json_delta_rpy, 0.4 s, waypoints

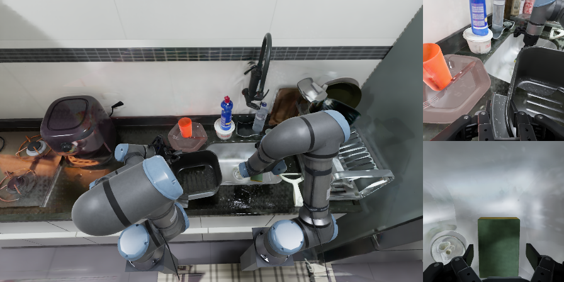R 446 -306 -121, 0 0 -100, -17 -98 0, 84. L 430 146 106, 33 -70 -64, -89 -46 5, 33. Camera -158 13 1083, 56 -3 -83, -3 -100 1

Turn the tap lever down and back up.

{"right": {"position": {"x": 5.7, "y": 4.9, "z": 164.8}, "rotation": {"roll": 4.1, "pitch": -4.2, "yaw": -8.7}, "grip": 0.71}, "left": {"position": {"x": -0.8, "y": -5.1, "z": 8.1}, "rotation": {"roll": -0.1, "pitch": 0.3, "yaw": 0.1}, "grip": 0.00}}
